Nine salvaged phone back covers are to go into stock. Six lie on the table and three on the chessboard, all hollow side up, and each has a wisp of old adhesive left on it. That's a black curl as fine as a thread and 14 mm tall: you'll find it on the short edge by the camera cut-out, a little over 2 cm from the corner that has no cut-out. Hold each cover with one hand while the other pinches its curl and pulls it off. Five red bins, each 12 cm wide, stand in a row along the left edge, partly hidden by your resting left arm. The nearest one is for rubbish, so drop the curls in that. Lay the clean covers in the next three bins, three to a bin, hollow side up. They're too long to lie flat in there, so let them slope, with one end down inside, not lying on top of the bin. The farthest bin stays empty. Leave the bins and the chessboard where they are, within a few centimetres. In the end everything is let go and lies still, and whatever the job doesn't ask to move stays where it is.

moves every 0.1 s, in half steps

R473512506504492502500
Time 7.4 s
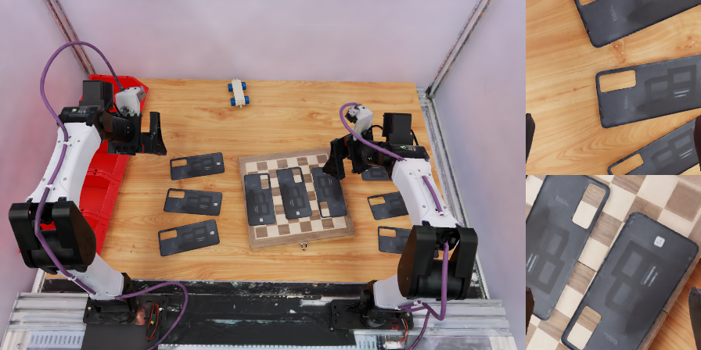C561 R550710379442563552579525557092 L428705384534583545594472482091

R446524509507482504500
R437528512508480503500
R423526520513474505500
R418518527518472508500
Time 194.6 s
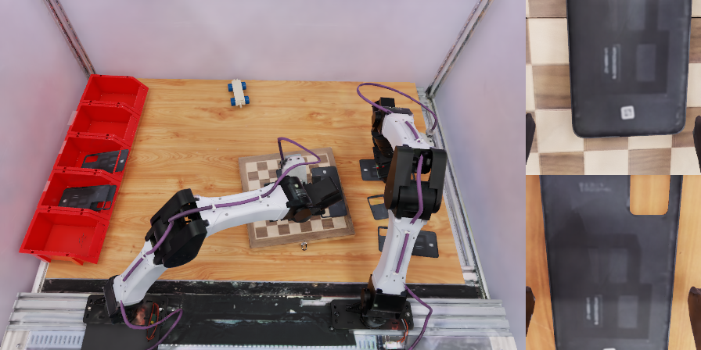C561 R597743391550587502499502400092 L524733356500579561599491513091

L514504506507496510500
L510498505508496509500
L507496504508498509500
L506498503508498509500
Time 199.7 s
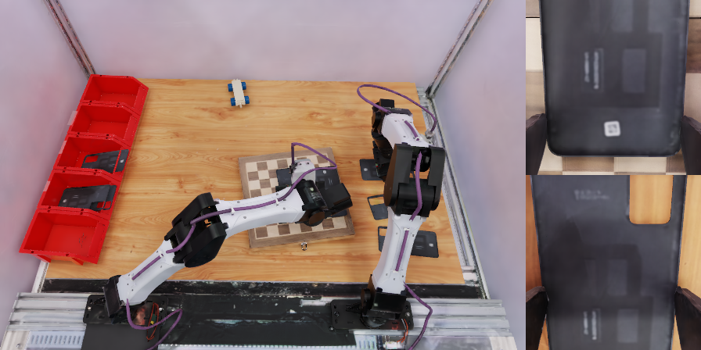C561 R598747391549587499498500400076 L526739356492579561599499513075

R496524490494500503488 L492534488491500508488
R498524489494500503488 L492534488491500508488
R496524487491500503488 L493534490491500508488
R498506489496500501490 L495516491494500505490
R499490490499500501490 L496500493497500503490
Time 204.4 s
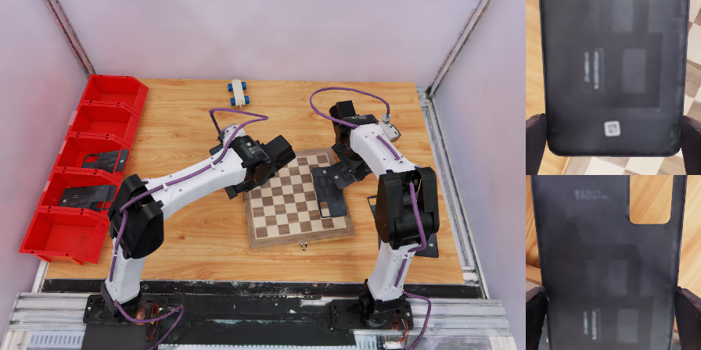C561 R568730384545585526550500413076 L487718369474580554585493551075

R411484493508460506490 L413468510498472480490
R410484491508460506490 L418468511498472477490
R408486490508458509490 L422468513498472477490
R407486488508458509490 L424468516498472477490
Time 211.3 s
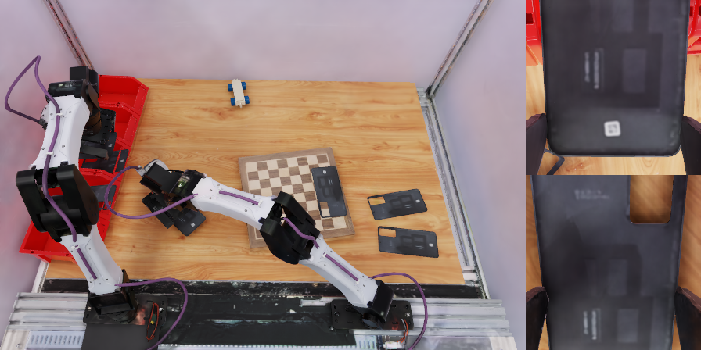C561 R442743359464587534569500573076 L396711393466592518508484598075

L500554508486500500490
L501570510482500498490
L501572510482500498490
L501550507487500498490
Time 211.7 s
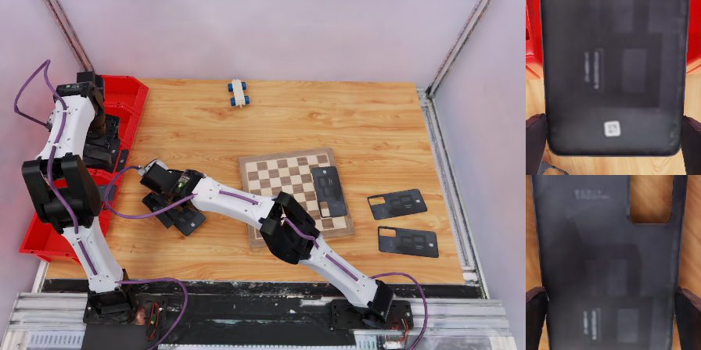C561 R442743359464587534569500573076 L395720393467594510508492599075

L501536507493500498490
L503528509493500498490
L503532509493500498490
L503536506490500498490
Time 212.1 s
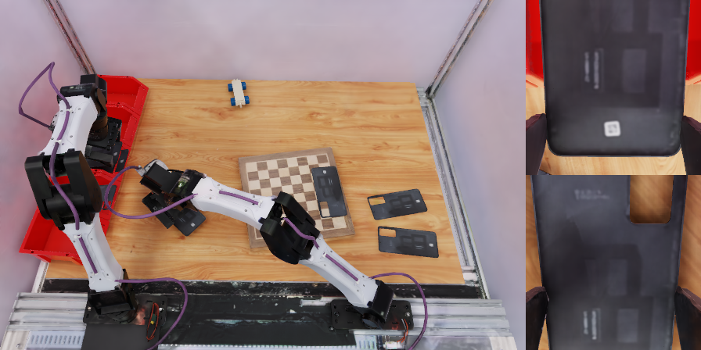C561 R442743359464587534569500573076 L395724394467594507508495600075

L503530506492500497490
L503524509493500498490
L504522510
L504520510496500498490
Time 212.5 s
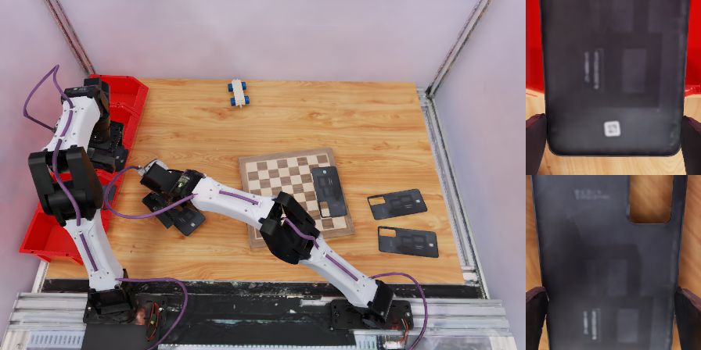C561 R442743359464587534569500573076 L395728393468595504508499600075

L502512511496500498514
L501506510499500499510
L502504511499500499508
L504502507
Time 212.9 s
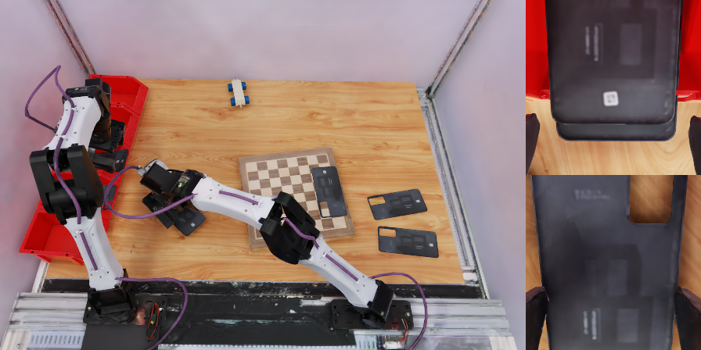C561 R442743359464587534569500573076 L395729394468595503508500600085

L504502507
L504502507
L503502503
L504502499
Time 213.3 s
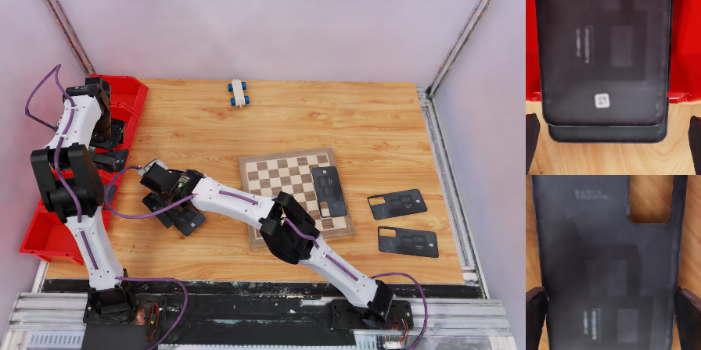C561 R442743359464587534569500573076 L395729395468595503508499600085

L503500494
L503500497
hold
hold
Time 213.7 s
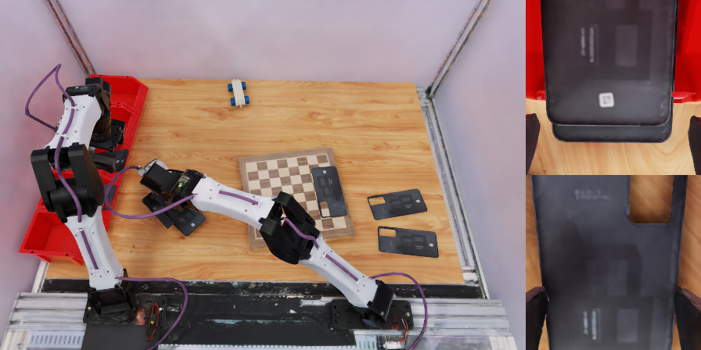C561 R442743359464587534569500573076 L395729395468595502508500600085

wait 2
R500506500 L517486498501504499500
R500510500 L534472495503508500500
R500514500 L547468489504524502500
R500518500499500499490 L557462485507538502500
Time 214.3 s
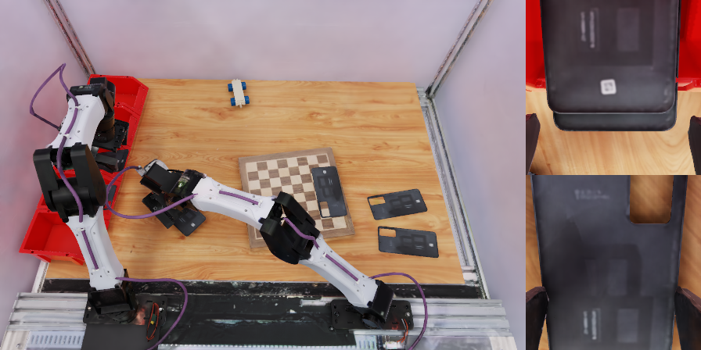C561 R442743359464587534569500573076 L399729394468595502513502599085

R500520500 L553464481511550503500
R500522500 L542466480514556503500
R499518501 L534472487517558503500
R499512501 L531480493517560503500
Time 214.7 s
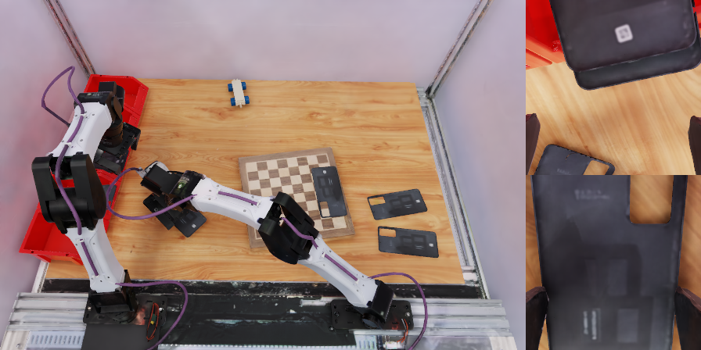C561 R443745359465588533569499573076 L404727389469594511536501593085

R500516500499500499504 L533488494517562503500
R503520500497500497500 L534490495517564503500
R506522497501500501500 L533490497518566502460
R509524495508500506500 L533490500520566503460
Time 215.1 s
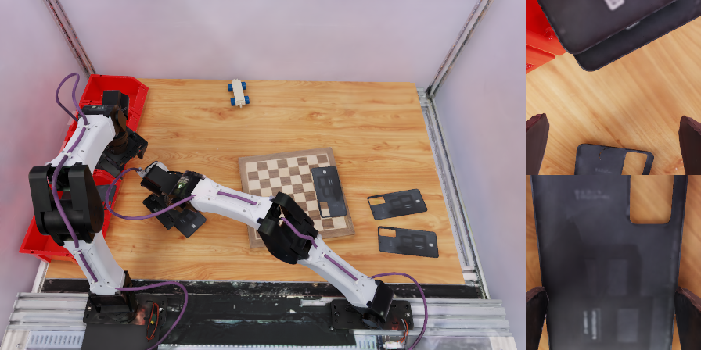C561 R442746359464587534568500573076 L408728385472594521560500580061

R514526492516500515500 L531490498521566502460
R520528489525500521500 L533490500521566502475
R523534487529500525514 L533492500521566502480
R523538487532502525500 L532492503521566502491
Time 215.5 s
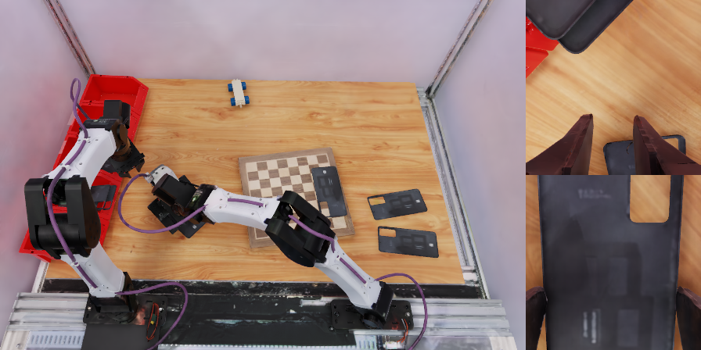C561 R443745358452576543567500574083 L411729381479593531580498561023

R524546488532502525500 L534494501521566502500
R531554493532504522490 L535494500520566501500
R534560493528502518489 L535494500521566502500
R537568490524502514492 L537494501523566501500
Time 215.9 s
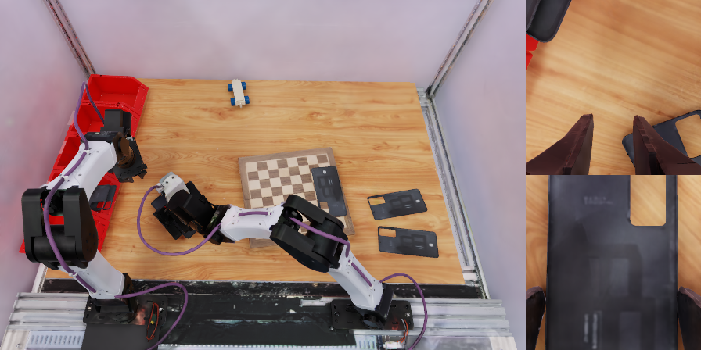C561 R442744358440557556568500574079 L414731378487592538593498537023

R543580482511500498500 L538496500523568501500
R553594475499500484500 L538496500521568499500
R562606470490500471491 L538496500521568499500
R568618467486500464491 L538498500521568499500
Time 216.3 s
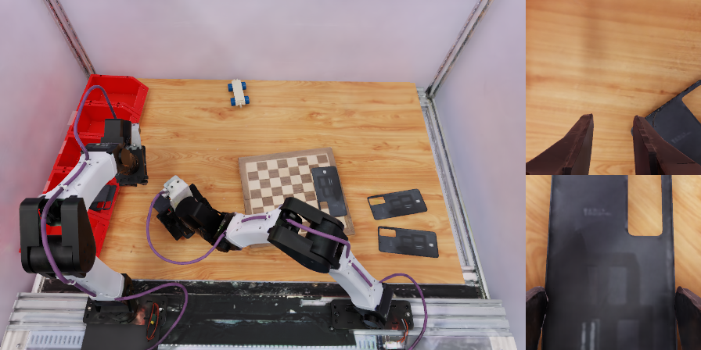C561 R442744358436548559568500574076 L416733375498591542600497510023

R568618467484500463493 L540500499521568499500
R568616467484500463494 L541500497523568501500
R568616467484500463494 L542500499524570499500
R568616467484500463494 L543500496523570498500
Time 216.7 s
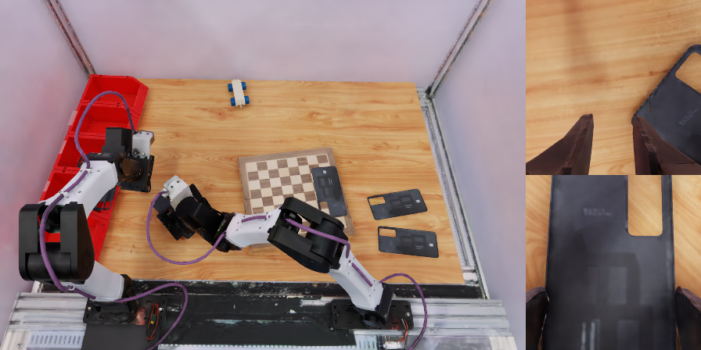C561 R442744358436548559568500574076 L419736372510590543598498481023

R568616467484500463504 L542500499523570498500
R568616467484500463500 L540500499523566498500
R568616467484500463500 L535498503521552496500
R568616467484500463500 L532496503519548496500
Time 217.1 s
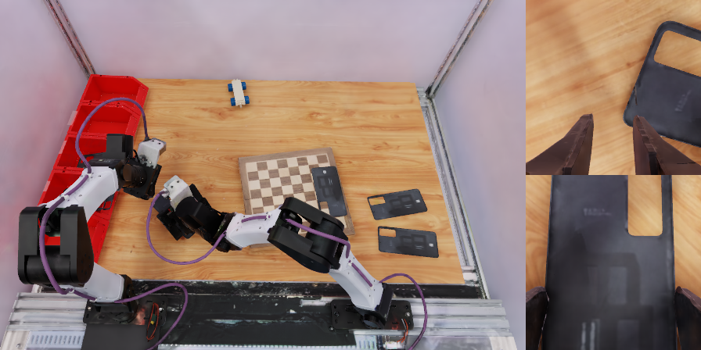C561 R442744358436548559568500574076 L422738370520588542590500457023

R568616467484500463500 L532494503520544495500
R568616467484500463500 L532496503519544496500
R568616467484500463500 L530498500517538495500
R568616467484500463500 L530496500517538495500
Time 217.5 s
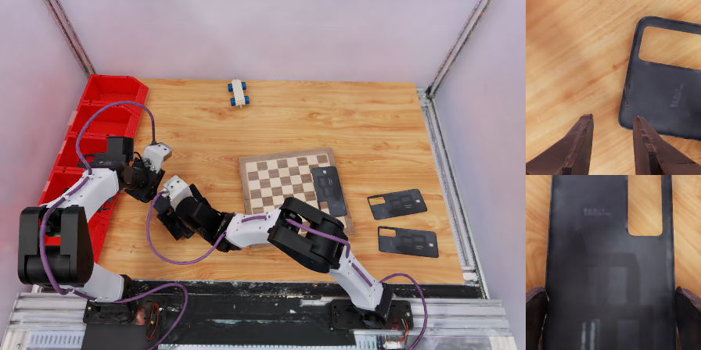C561 R442744358436548559568500574076 L423739369526588540583501444023

R568616467484500463500 L531498498516538493500
R568616467484500463500 L530498500516532493500
R568616467484500463500 L527494502513524493500
R568616467484500463500 L523492504513516493500
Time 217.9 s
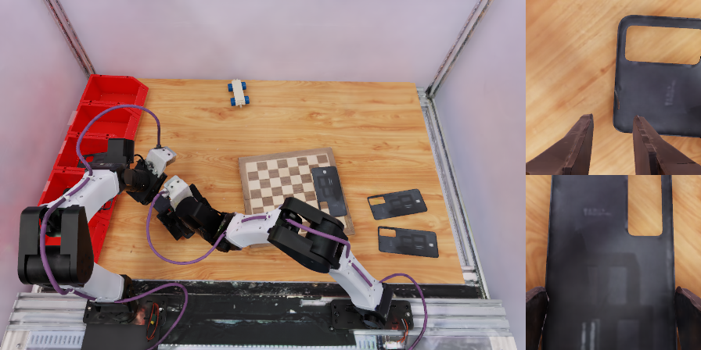C561 R442744358436548559568500574076 L424740368530587539576503436023

R568616467484500463500 L521492505512512492500
R568616467484500463500 L521492505512510492500
R568616467484500463500 L521492505512510492500
R568616467484500463500 L518490505510508493500
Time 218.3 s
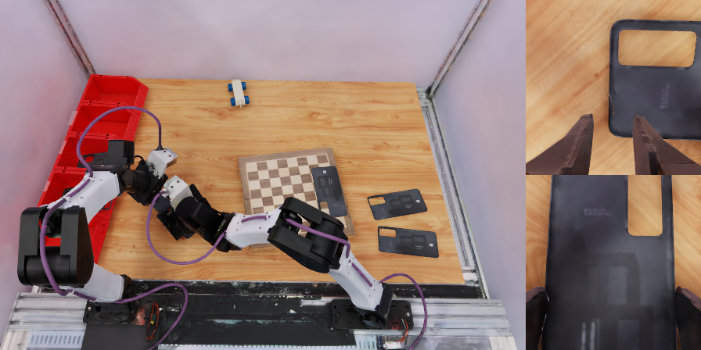C561 R442744358436548559568500574076 L426740368533586540574503433023

R568616467484500463500 L514490506509506495500
R568616467484500463500 L508492506506504497500
R568616467484500463500
R568616467484500463500 L500502497
